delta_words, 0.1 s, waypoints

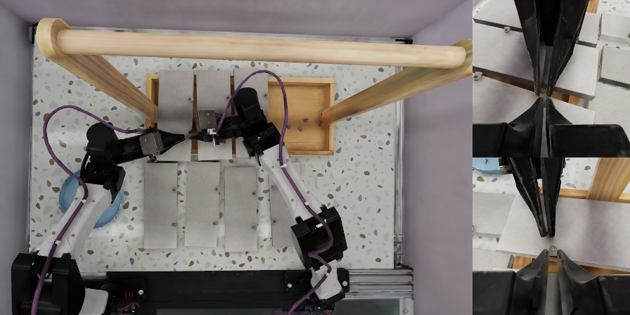R -74 813 69, -96 24 -13, -12 3 99, 9. L -107 797 58, 94 20 28, 30 -4 -95, 5. Camera 900, 5 100 1, 100 -5 0

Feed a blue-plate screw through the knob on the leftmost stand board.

R tipaway 0 close 5 L right 8 up 2 away 7 tipaway 1 close 5
